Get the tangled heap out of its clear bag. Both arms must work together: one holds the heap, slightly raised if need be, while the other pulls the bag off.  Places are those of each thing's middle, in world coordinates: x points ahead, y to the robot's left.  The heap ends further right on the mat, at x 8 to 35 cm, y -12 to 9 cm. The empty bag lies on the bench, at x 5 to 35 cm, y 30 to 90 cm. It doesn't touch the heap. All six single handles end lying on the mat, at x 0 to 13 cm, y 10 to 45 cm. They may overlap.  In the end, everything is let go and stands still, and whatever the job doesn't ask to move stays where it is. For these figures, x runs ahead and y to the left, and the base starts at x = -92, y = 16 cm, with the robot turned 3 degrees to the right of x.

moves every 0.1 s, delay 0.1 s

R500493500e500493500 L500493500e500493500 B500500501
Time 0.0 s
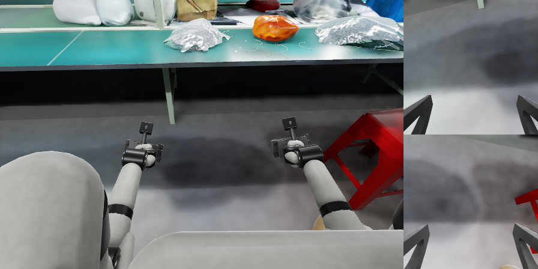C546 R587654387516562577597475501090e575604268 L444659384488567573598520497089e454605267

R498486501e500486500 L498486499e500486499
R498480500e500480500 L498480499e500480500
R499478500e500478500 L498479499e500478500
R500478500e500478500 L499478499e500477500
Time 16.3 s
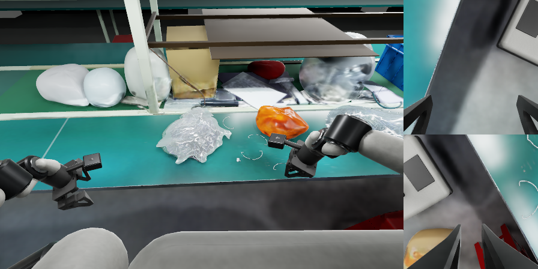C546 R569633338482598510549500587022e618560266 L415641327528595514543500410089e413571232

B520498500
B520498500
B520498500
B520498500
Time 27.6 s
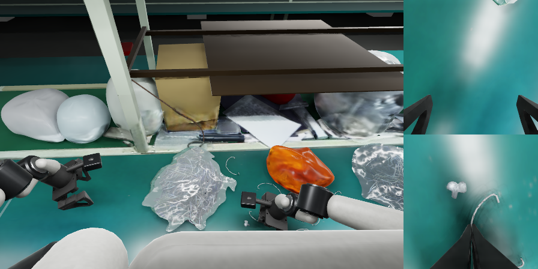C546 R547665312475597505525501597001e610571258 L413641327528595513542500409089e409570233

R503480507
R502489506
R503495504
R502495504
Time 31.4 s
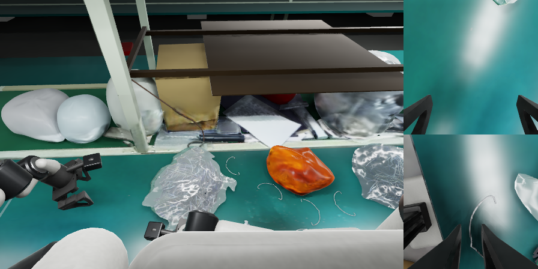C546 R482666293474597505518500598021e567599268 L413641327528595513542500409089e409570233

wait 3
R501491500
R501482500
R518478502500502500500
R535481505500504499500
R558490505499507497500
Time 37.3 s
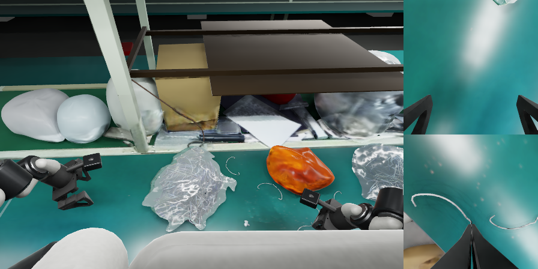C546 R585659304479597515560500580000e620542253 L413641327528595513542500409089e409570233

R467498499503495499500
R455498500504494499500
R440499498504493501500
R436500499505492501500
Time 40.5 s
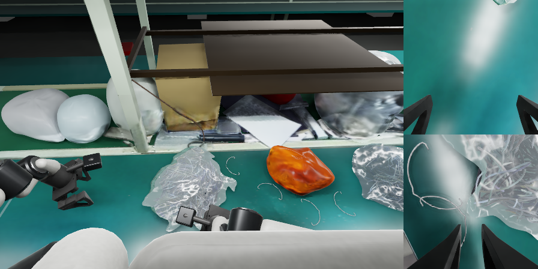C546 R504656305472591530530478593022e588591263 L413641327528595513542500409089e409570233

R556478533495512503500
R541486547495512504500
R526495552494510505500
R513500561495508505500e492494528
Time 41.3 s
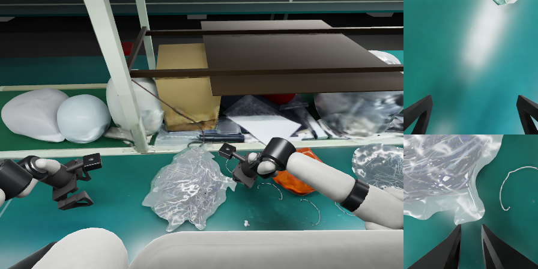C546 R529651347472592526559495581022e593583274 L413641327528595513542500409089e409570233

R489508545498506505500
R491514522499502503500
R494513508
R496505502
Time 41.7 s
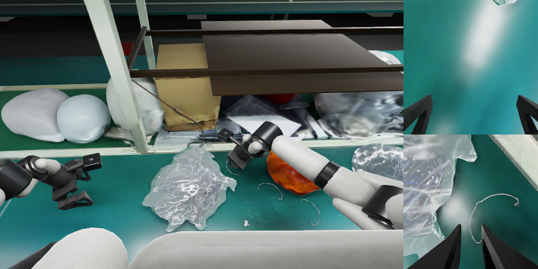C546 R527655363469592526565500576022e583584283 L413641327528595513542500409089e409570233

R499503499
R497499499
R498498500
R498498500
R498498500
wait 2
R499498501
hold
R500506500500499500493
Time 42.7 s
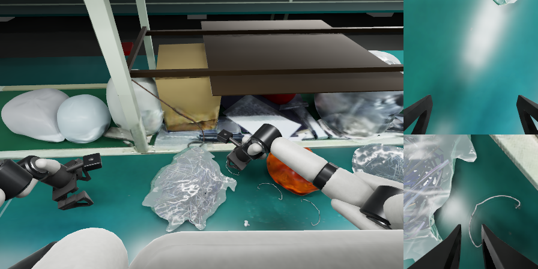C546 R527656363469591526565500576022e583585283 L413641327528595513542500409089e409570233

R500513499501499499493
R501518498
R500519498
R501517498
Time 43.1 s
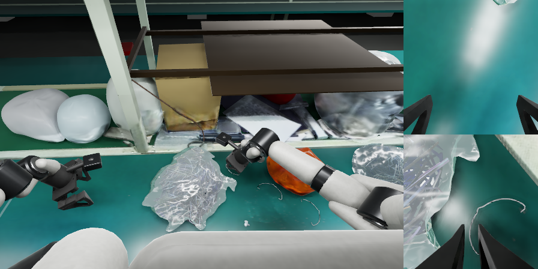C546 R526660363469591527564499577015e582586283 L413641327528595513542500409089e409570233

R501514499
R501509500
R500507499
R501506499
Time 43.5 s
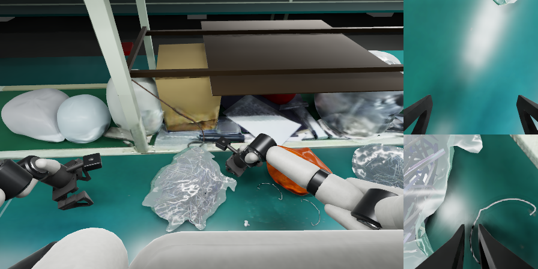C546 R526665363469591527564499577015e579587283 L413641327528595513542500409089e409570233

R502506499
R502505499500500500485
R502503500500500500485
R502503499
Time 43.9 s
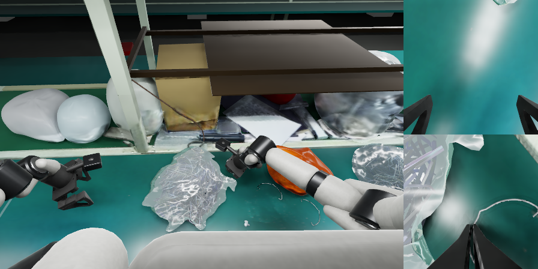C546 R526667363469591527564499577003e579587283 L413641327528595513542500409089e409570233

R502502498
R502493499
R502484499
R501476499
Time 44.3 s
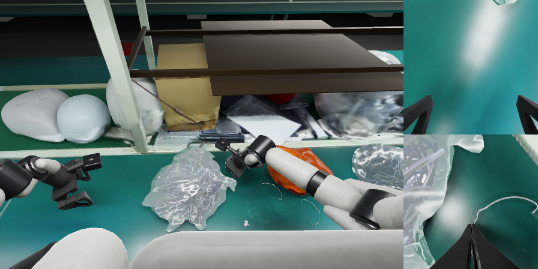C546 R525665363468591527563499577002e579587283 L413641327528595513542500409089e409570233

R505475500
R506484501
R505494502
R505500500
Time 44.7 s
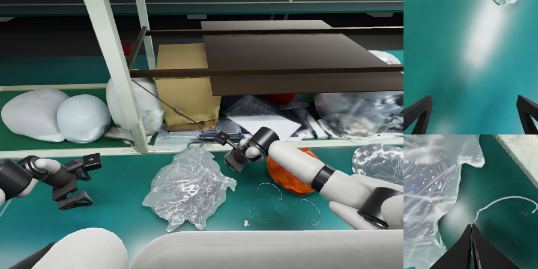C546 R525658362467591527563500578002e582586283 L413641327528595513542500409089e409570233

R505501499
R505500500
R505501499
R504500500
R503500500
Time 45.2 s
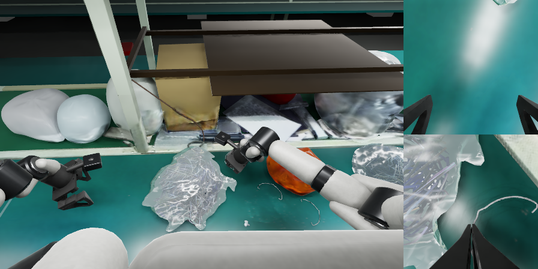C546 R525658362468591526563500578002e582585283 L413641327528595513542500409089e409570233

R502499501
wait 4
R496497492500497500499
R493495483500494500499
R492492465500489500499
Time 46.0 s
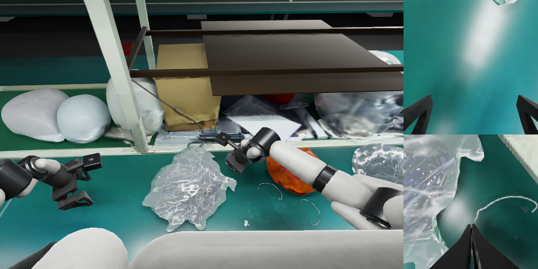C546 R526658362468591526563499578001e583585283 L413641327528595513542500409089e409570233

R494491453499486500499
R505494440499485499499
R514497433498486500499
R522499430498487500499
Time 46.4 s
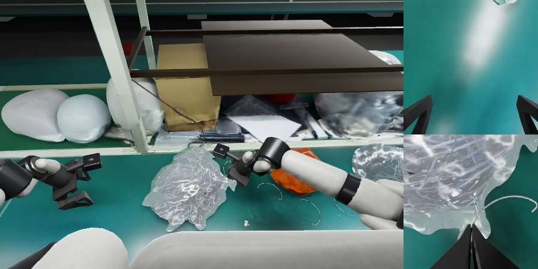C546 R523654346465591522548498588001e593581277 L413641327528595513542500409089e409570233

R527500433499488499499
R530500435499488499499
R530500436499488500499
R523501435500484499499
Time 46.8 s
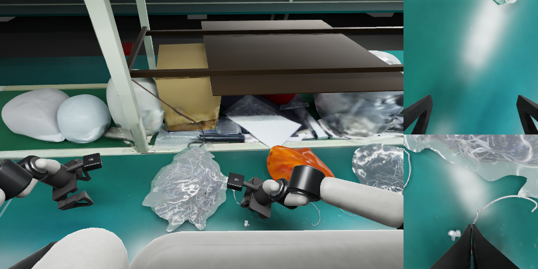C546 R533653316461591512529500596001e609568264 L413641327528595513542500409089e409570233

R514502432500481499499
R483503443498477500499
R458504458498475501499e489513511
R435503484500478502499e475534526
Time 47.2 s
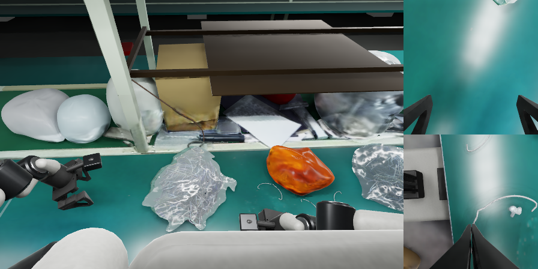C546 R537655294462592502506500600001e615557257 L413641327528595513542500409089e409570233

R430502505501482502499
R428501520503485502499
R425501512501485503499
R437509505500487502499
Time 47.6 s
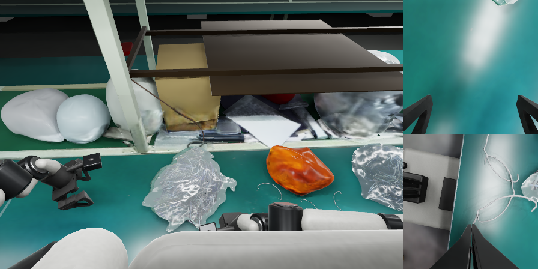C546 R509658292462592491478501598001e601574269 L413641327528595513542500409089e409570233

R451514506501489502499
R473515504500494501499
R486513499
R494506497499499501522
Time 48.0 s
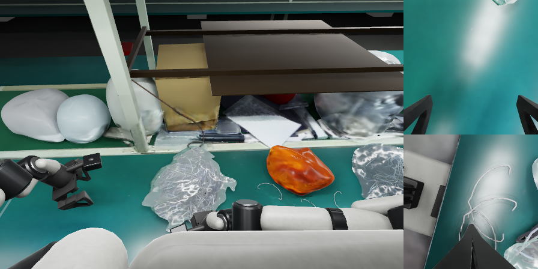C546 R495664294463592487467500595000e588583276 L413641327528595513542500409089e409570233

R497502496500499501522
R495498498500499501518
R495497498
R496497498
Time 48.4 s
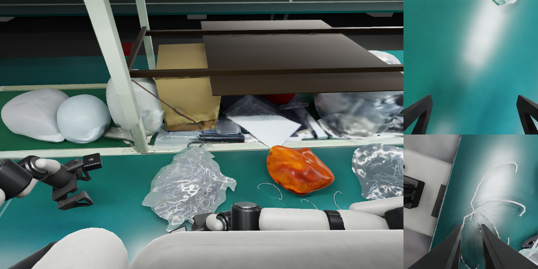C546 R495666294463592487467501594021e588584276 L413641327528595513542500409089e409570233

R496497498
R497498498
R497498498
R498498499
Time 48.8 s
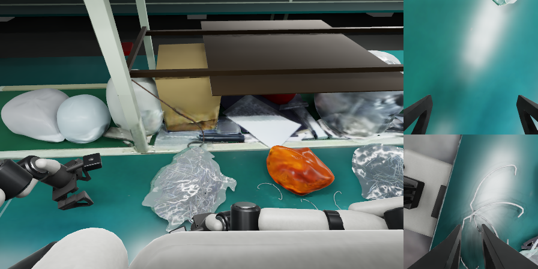C546 R494666294463592487467501594022e587584276 L413641327528595513542500409089e409570233

R499498499
hold
hold
hold
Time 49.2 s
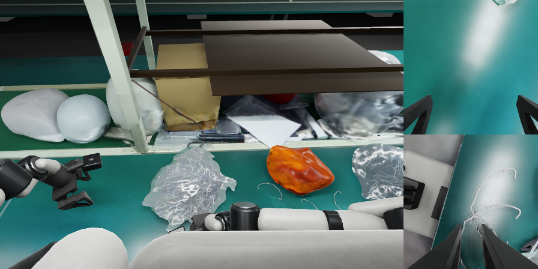C546 R494666293463592486467500594022e587584276 L413641327528595513542500409089e409570233

hold
R501490500
R502481500
R522479507500506499500
R545485512500512498500
R567494518500517496500
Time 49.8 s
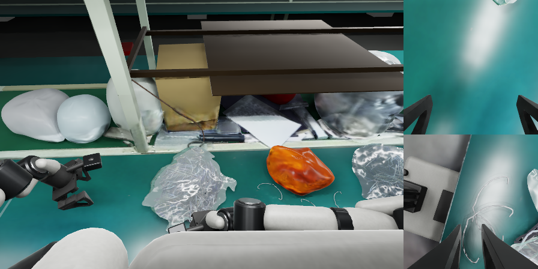C546 R496658293460591487470501595022e592580274 L413641327528595513542500409089e409570233

R574497518500519495500
R574498514499519495500
R571497511499518496500
R572496513499518497500
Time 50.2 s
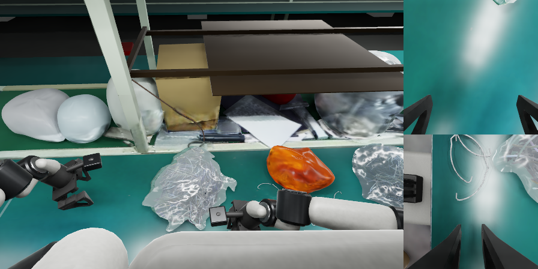C546 R523656301462593496495502600022e607568266 L413641327528595513542500409089e409570233

R572495513499518497500
R573496513499519496500
R571495513499519496500
R572495514499518496500
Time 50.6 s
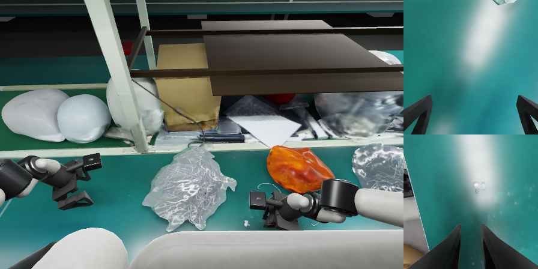C546 R549654307465594504520503598022e616553259 L413641327528595513542500409089e409570233

R574495515500518496500
R575495516500519495500
R573493517500519495500
R572492518500519496500
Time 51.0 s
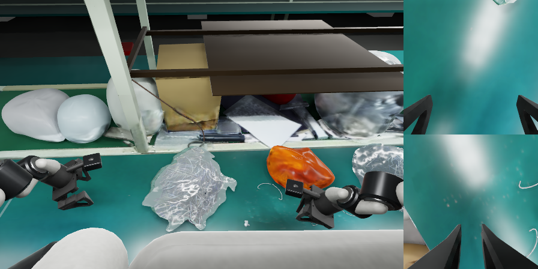C546 R576653311470595510544504590022e619541256 L413641327528595513542500409089e409570233

R573490520501518496500
R573490519501518496500
R570490518500518496500
R556501515500515497500
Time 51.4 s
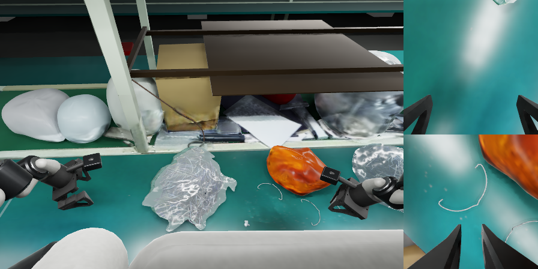C546 R604651318478596516565502576022e619536255 L413641327528595513542500409089e409570233

R543512513501511498500
R518518507501506501500
R500520499499502502500
R495511499
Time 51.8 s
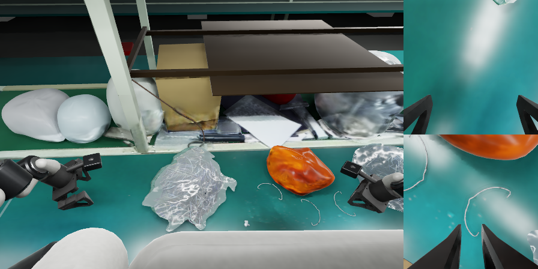C546 R620655322484597520574499567022e619539257 L413641327528595513542500409089e409570233

R498503501
R502498502
R504498502
R504498502
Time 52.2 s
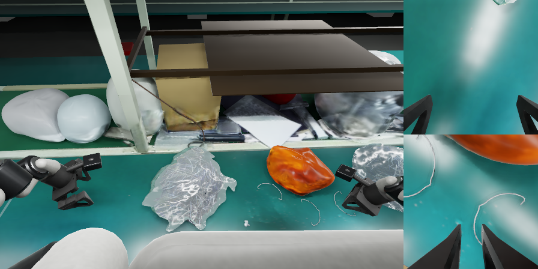C546 R618657322482596519574501567022e619542257 L413641327528595513542500409089e409570233

R503498501
R501498500
hold
R500506500500500500494
R501512500500500500494
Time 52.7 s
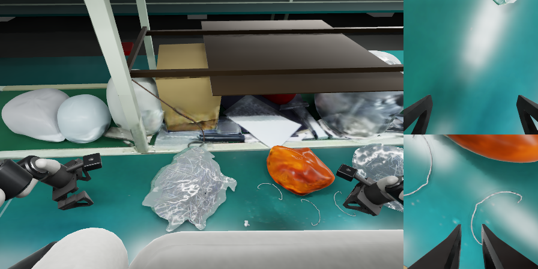C546 R619657322482597519574500567021e619542257 L413641327528595513542500409089e409570233

R501517500500500500495
R497521498
R496518499
R496513499
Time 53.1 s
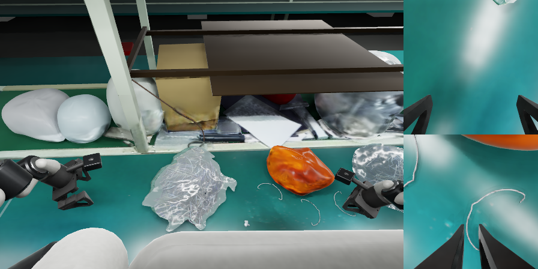C546 R620663322484597519575500567015e618547258 L413641327528595513542500409089e409570233

R497507501
R499506500
R499505500
R498506499
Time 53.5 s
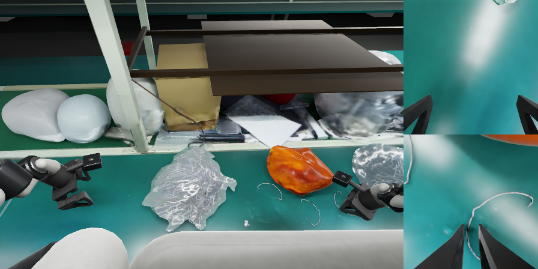C546 R620666322483597519574500567015e618550258 L413641327528595513542500409089e409570233

R497504500500500501484
R498503500501500501484
R497503499
R497503498
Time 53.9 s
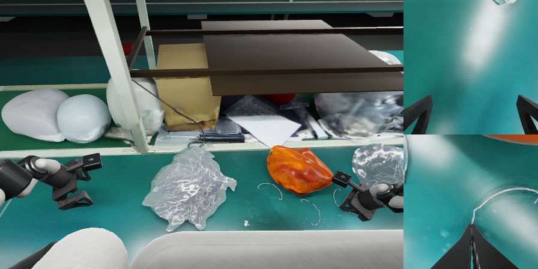C546 R620667323483597520574499567000e618551258 L413641327528595513542500409089e409570233

R498493497
R498484498
R499476499
R504472502
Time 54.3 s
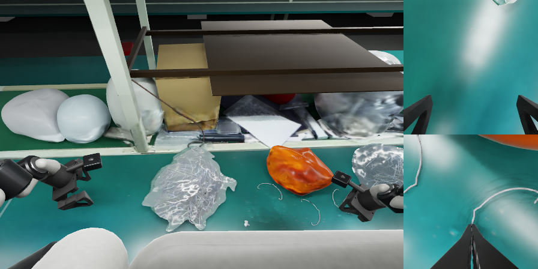C546 R618665321481596519574501567000e618549258 L413641327528595513542500409089e409570233

R505479504
R504490503
R502497500
hold
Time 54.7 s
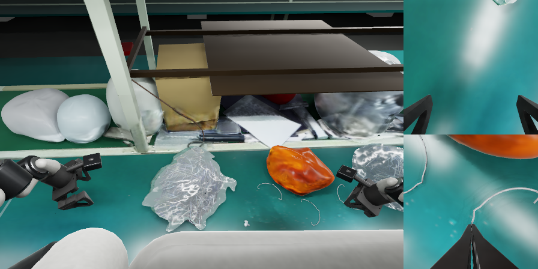C546 R619659322482596520574500567000e619543257 L413641327528595513542500409089e409570233

hold
hold
hold
hold
hold
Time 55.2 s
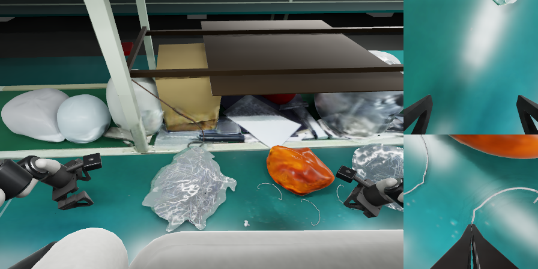C546 R619659322482596520574500567000e619543257 L413641327528595513542500409089e409570233

R501498501
R501498501
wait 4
R493498495500498499500
R486497489500496499500
R471495479499493500500
R462493474500490500500
R451492472500488500500
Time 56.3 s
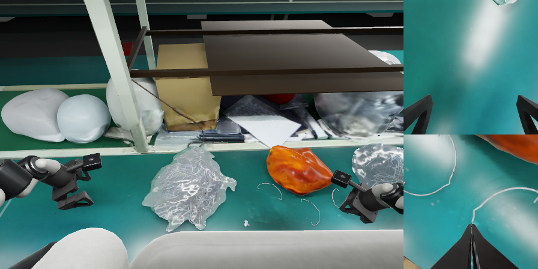C546 R613658318482597518571500570000e619540256 L413641327528595513542500409089e409570233

R447492471500487500500
R442492473500487500500
R441493475501488499500
R439495479501488499500
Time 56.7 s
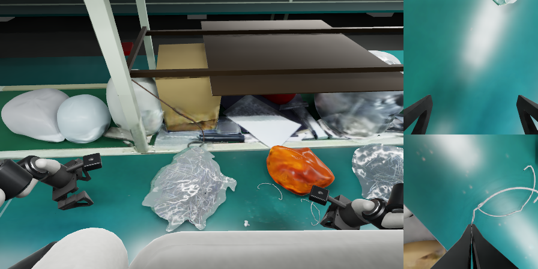C546 R588655304478597514556501583000e619537254 L413641327528595513542500409089e409570233

R436496481500488500500
R432496485501488502500
R430497485501488502500
R430499486500489501500
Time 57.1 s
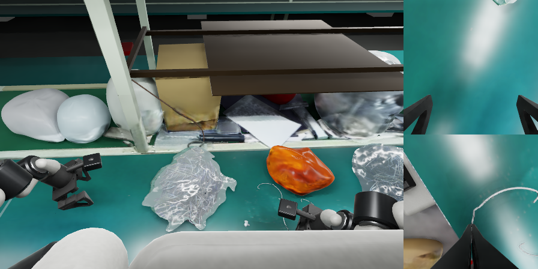C546 R564654296478597511542499591000e618544255 L413641327528595513542500409089e409570233

R427500486500491502500
R425499488500491503500
R425499488500490503500e471549524
R425500491500488503500e463547530
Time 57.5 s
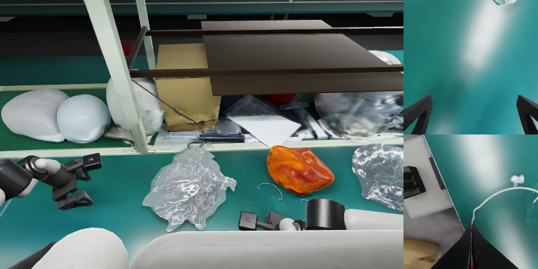C546 R538654290477597507530500596000e611563260 L413641327528595513542500409089e409570233

R428500498501487501500
R427499507503487502500
R424501501501485503500
R426504505500485502500
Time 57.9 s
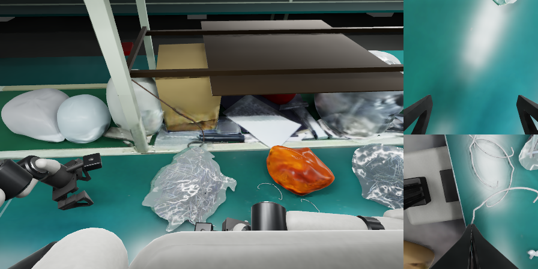C546 R515655288476597503515500599000e597579269 L413641327528595513542500409089e409570233

R427505513501485501500
R439511513501488502500
R452517510501491502500
R475519503500495501500
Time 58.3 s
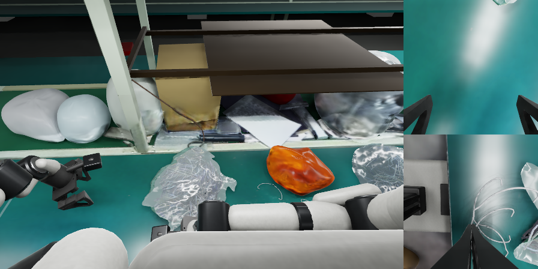C546 R487661291475597498495500600000e574586283 L413641327528595513542500409089e409570233

R488515501
R492505500500500502522
R494502500500500501522
R495500499500500501517e497498502
